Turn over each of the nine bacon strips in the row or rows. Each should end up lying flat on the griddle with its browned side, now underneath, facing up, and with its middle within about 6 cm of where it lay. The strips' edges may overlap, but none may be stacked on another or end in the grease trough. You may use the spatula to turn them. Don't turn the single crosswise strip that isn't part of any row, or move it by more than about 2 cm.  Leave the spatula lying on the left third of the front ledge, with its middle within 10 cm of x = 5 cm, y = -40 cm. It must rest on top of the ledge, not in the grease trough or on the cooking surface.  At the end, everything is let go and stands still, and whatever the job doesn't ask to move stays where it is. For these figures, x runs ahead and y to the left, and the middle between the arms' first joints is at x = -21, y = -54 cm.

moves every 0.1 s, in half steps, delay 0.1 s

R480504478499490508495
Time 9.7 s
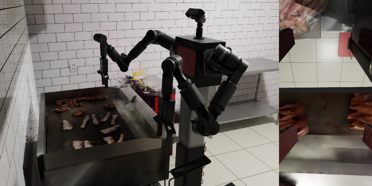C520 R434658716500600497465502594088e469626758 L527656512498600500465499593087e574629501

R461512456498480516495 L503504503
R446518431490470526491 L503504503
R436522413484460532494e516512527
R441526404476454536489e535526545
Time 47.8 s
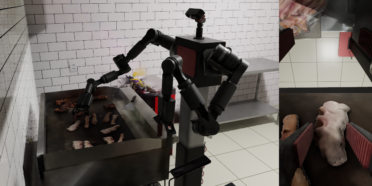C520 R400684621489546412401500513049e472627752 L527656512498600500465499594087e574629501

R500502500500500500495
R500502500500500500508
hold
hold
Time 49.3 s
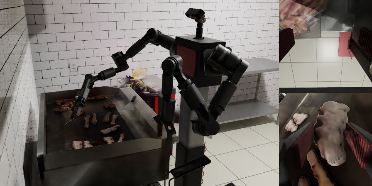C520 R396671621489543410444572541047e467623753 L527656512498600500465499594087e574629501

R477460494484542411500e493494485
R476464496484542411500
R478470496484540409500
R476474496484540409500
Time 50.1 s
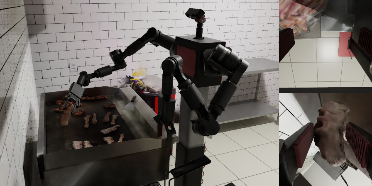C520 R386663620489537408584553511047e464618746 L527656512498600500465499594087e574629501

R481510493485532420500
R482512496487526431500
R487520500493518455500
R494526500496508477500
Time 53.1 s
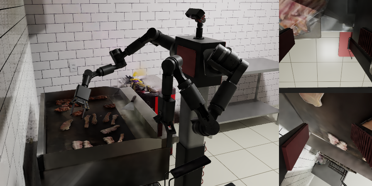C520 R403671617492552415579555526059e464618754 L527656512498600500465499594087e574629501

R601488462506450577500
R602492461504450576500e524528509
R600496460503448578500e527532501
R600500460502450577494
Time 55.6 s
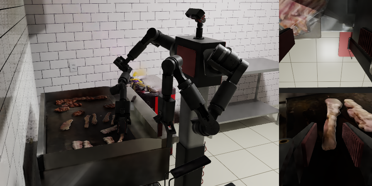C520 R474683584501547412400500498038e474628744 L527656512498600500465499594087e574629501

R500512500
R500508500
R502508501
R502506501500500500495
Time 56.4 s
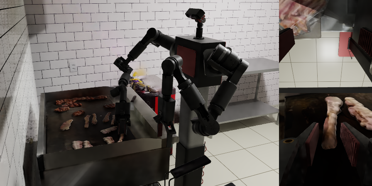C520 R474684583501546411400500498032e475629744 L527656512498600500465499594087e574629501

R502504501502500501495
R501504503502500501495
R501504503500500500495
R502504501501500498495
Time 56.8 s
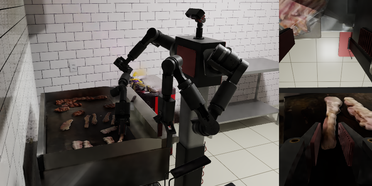C520 R473684583501546411400500499024e475629744 L527656512498600500465499594087e574629501

R502504501500500500495
R499502502502500501495
R501502503502500501495
R501504503500498500495
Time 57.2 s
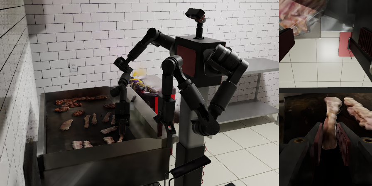C520 R473684583501546411400500499020e475629744 L527656512498600500465499594087e574629501

R502504501500498500495
R502504501501500498508
hold
hold
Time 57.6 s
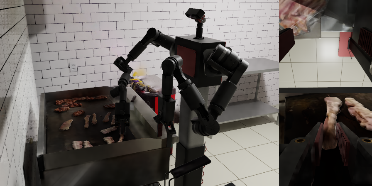C520 R474684583502546411400500498020e475629744 L527656512498600500465499594087e574629501

hold
R499488502501504496500
R497474501502506490500
R497466497499516468500
R494462493497530444500
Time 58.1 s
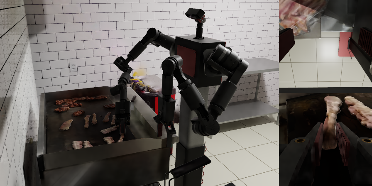C520 R474682583502547412401510504020e475629744 L527656512498600500465499594087e574629501

R493456491495540426500
R493452489496546413500e558548493
R493452489495546409500e567550486
R493452491495546409500
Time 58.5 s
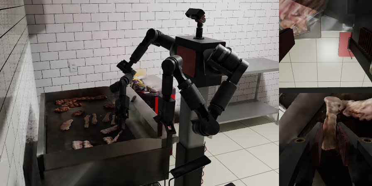C520 R472673582501545410430565531020e483636743 L527656512498600500465499594087e574629501

R493452491496544407500
R493452489493544408500
R494456487493544408500e580532457
R495460490494542406500e582528449
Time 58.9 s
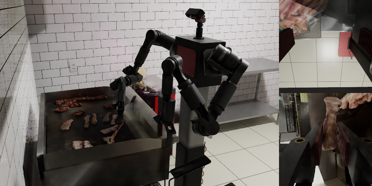C520 R471664580500541409505591541020e497644738 L527656512498600500465499594087e574629501

R493466489494540406500
R493474489494540406500
R494484487492540405500
R494490487492540405500
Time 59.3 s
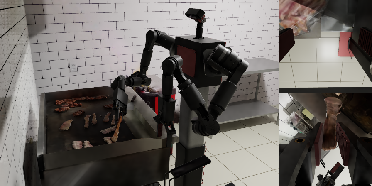C520 R470659578500538407576560524020e512648728 L527656512498600500465499594087e574629501

R498500489494534417500e532500476
R496508492494526430500e514500492
R496522499496516458500
R497532501497508480500
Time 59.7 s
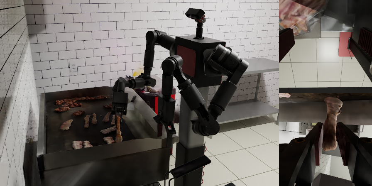C520 R469660576499535406600507502020e519648723 L527656512498600500465499594087e574629501

R500536513499504491500e483508536
R500536523e467510554
R500542530506498502500
R500548528508498501500
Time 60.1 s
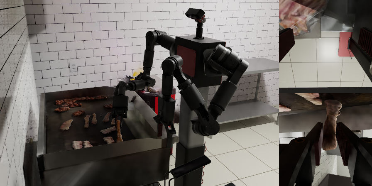C520 R469668579499535406600499498020e518649728 L527656512498600500465499594087e574629501

R498548523510500502500
R499550519513500500500e478500524
R500538513510500502500e471498521
R499530508509498503495
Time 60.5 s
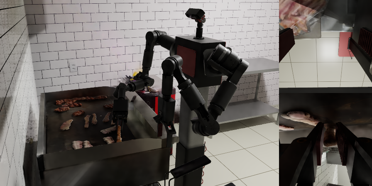C520 R469679584499543410600499498017e516650733 L527656512498600500465499594086e574629501

R499514504506498502518
R498500499499500502519
R499496497499500502516
hold
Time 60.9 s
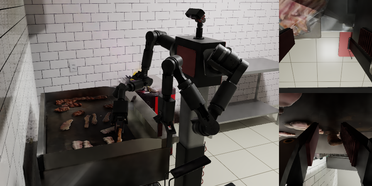C520 R469682585498546411600500498033e514649734 L527656512498600500465499594086e574629501

hold
hold
hold
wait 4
R496476499501486520500
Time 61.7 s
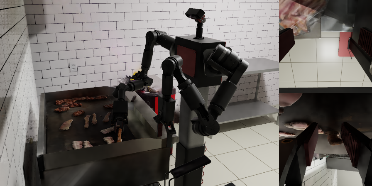C520 R469682585498546411600500498034e513649734 L527656512498600500465499594086e574629501

R493454495502474541500
R486460491503460563506
R484476490504450576506
R480484491503448578508
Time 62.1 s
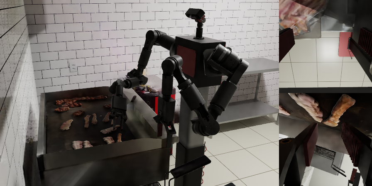C520 R467674584503547412590537522037e502646734 L527656512498600500465499594086e574629501

R480484491502446577505
R480488491500446575507e439462486
R481488489498446576505e451464482
R483490487495446573507
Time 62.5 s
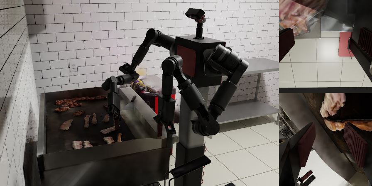C520 R464672582509551415537578551044e486637733 L527656512498600500465499594086e574629501

R483496489495446573505
R482500491495446571507
R483502489493444572506
R483504487492444569507
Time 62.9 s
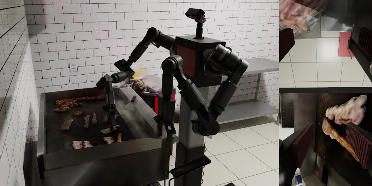C520 R461671579515554418465581547050e478629728 L527656512498600500465499594086e574629501

R483508487492442569505
R483512489490442569507
R483514487489442566506e497474456
R485516488487442565507e501474449
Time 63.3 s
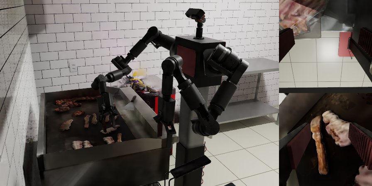C520 R457674578521558422412547512057e474622721 L527656512498600500465499594086e574629501

R486516486485440565505
R489514490488454549505
R491508490492468533500
R495506496496484518500
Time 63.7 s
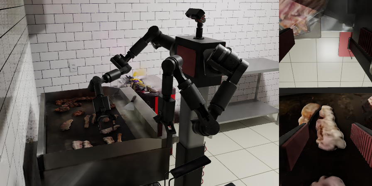C520 R454677576525561425404504471062e474617712 L527656512498600500465499594086e574629501

hold
hold
hold
hold
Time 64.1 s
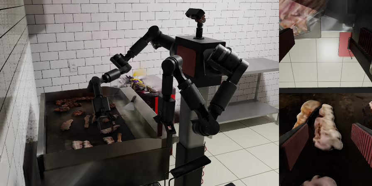C520 R453678575526562426406499467062e474615709 L527656512498600500465499594086e574629501

R507510494501498498500
R512522485501496498500
R513522483
R512518485500498500500
R507516492
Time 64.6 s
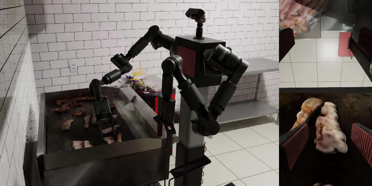C520 R456682573528562426406500465062e476613706 L527656512498600500465499594086e574629501

R503518497
R500516500
R500512500
R500508500
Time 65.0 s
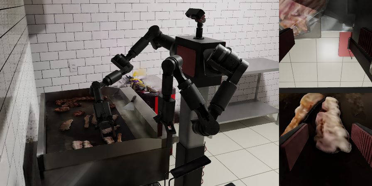C520 R456685572528562426407500464062e477613703 L527656512498600500465499594086e574629501

R500506500
R500500500500500500495
R500496500500500500495
R500498500500500500495
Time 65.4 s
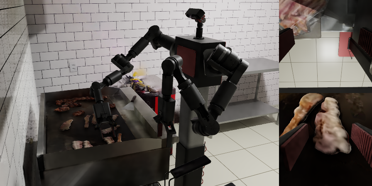C520 R456685572528561426407500464060e477613703 L527656512498600500465499594086e574629501

R499502502500500500495
R500502500500500500495
R500500500500500500495
R500500500500500500495
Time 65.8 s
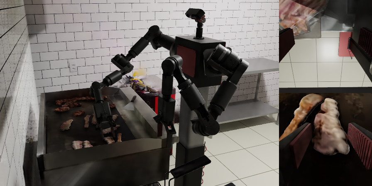C520 R456685572528561426407500464053e477613703 L527656512498600500465499594086e574629501

R500500500500498500495
R500500500500500500495
R498500499500500500495
R499502502500498500495
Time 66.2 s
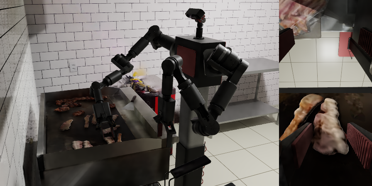C520 R456684572528561426407500464051e477612703 L527656512498600500465499594086e574629501

R500500500500500500508
hold
hold
hold
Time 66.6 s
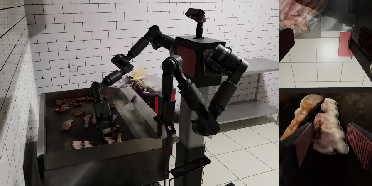C520 R456684572528561426407500464050e477612703 L527656512498600500465499594086e574629501

hold
hold
R500486500502504494500
R500472500503508491500
R500468500507522470500
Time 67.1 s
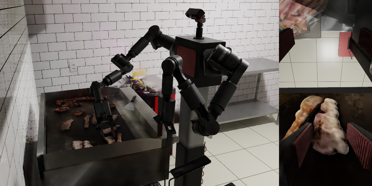C520 R456683572528561426406503466050e477613703 L527656512498600500465499594086e574629501

R503470499508538448500
R501472496513550430500
R501476498515556418500
R501482498516554414500
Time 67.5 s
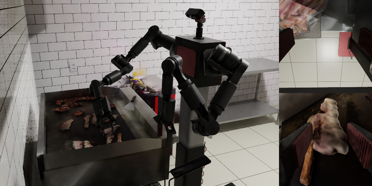C520 R457677571530555422412548500050e477615706 L527656512498600500465499594086e574629501

R503488499517552413500
R503480497518550411500
R503474497516548410500e521526501
R501472496517544408500e520522497
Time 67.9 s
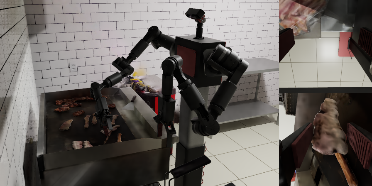C520 R457673571531545416470588536050e478619708 L527656512498600500465499594086e574629501

R503474497517542408500
R501476496520540405500
R503482497518536404500
R501490496518532404500
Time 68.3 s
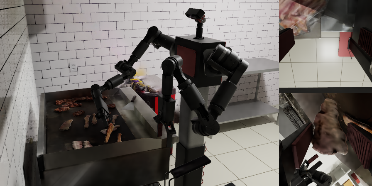C520 R457668570533534412548575546050e482623708 L527656512498600500465499594086e574629501

R501496496519530402500
R501502496516524414500
R501506496514520426500
R503516503511512453500
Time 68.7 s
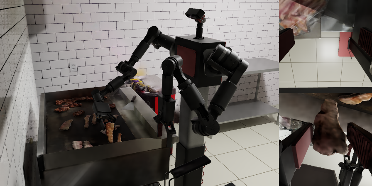C520 R458668570533524409591518538050e483622705 L527656512498600500465499594086e574629501

R509524510504506478500
R500524511504502489500
R493526512505500498500e498494495
R488520510509500503500e502508507
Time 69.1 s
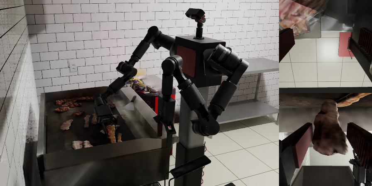C520 R459673571534522409594500535050e484621703 L527656512498600500465499594086e574629501

R485526512515502505500
R489530513520500509500
R494532517524500511500
R496524511522500510500
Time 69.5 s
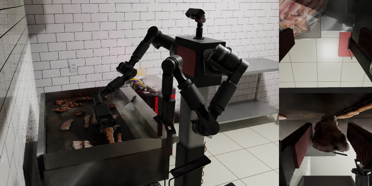C520 R457678574532534412594499534050e483623705 L527656512498600500465499594086e574629501

R497518508517498511500
R498508506511498506517
R499500502503498503517
R498500499499500502513
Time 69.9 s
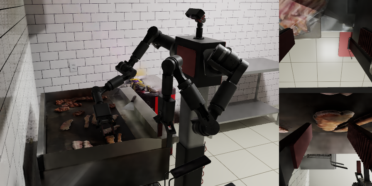C520 R456681576531545416594499535058e483624708 L527656512498600500465499594086e574629501

hold
hold
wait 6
R492474499492492521500
R486450497485484541500
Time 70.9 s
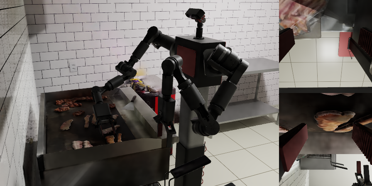C520 R456680575530545416593503536065e482624709 L527656512498600500465499594086e574629501

R476456496480476565500
R470470495477472581500
R468478495478470584500
R468480495480470584500
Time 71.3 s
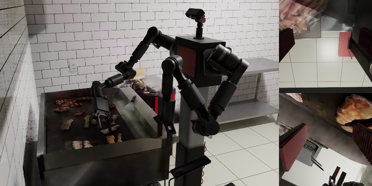C520 R450672574523545414569555547065e482626713 L527656512498600500465499594086e574629501

R468482495482470585500
R468486495485470586500
R468494495488470585496e505506504
R470500495490470586500e508508501
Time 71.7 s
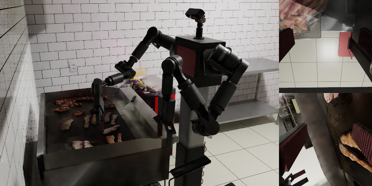C520 R443669573513546412506588547065e481627716 L527656512498600500465499594086e574629501

R469504493492470586495
R469510493494470585500
R469518493499470585500
R470522493501470585500
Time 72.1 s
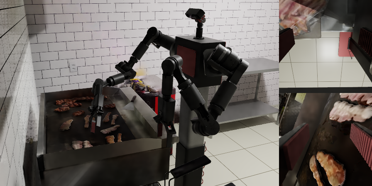C520 R437670571503546411438570535060e482628717 L527656512498600500465499594086e574629501

R468526495503468586500
R468530495503468586500
R476524496504476565500e512504490
R484520496505486544500
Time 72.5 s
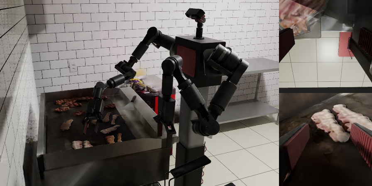C520 R429676571493547412402514515060e482628717 L527656512498600500465499594086e574629501

R492508497503492522500
hold
hold
hold
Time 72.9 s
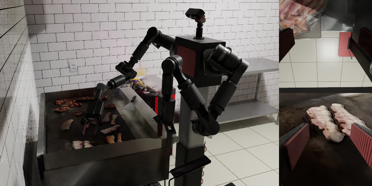C520 R428677570491547412401500510060e483628715 L527656512498600500465499594086e574629501

hold
R498510487500504500500
R497518473
R500518472500504500495
R500514477499506497495
R501514485
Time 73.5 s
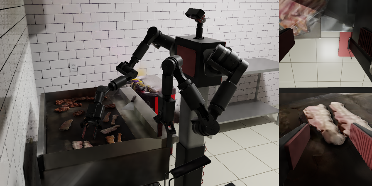C520 R427681566488547413401499513057e485627711 L527656512498600500465499594086e574629501

R502518494
R501516498
R500512500
R500508500
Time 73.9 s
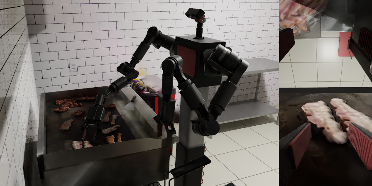C520 R427683564488547412401500514055e486626708 L527656512498600500465499594086e574629501

R500508500
R498504493
R498502487
R501500481
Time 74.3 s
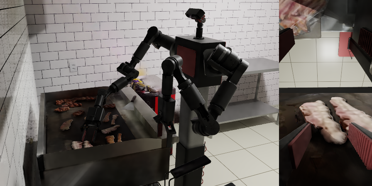C520 R427684563488546412401500514055e487625706 L527656512498600500465499594086e574629501

R502500477
R519500494
R536498513
R543500516501502503494
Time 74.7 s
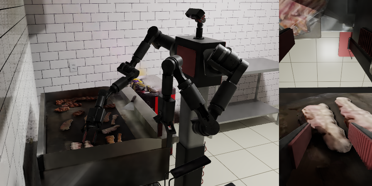C520 R431684561488546412401502515055e488626705 L527656512498600500465499594086e574629501

R543506516501502503494
R537502509501500504494
R528504506
R509494503
